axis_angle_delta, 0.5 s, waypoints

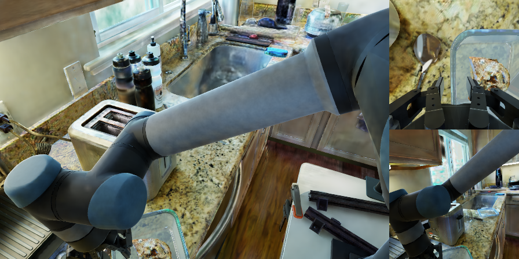R 553 208 57, -17 -15 -97, -71 -67 23, 36. Camera 279 372 628, 34 -70 -63, -90 -44 0

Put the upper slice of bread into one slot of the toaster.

position: -1.3 -0.2 6.2; rotation: -0.25 -0.92 0.30 17.7; gripper: 7.1
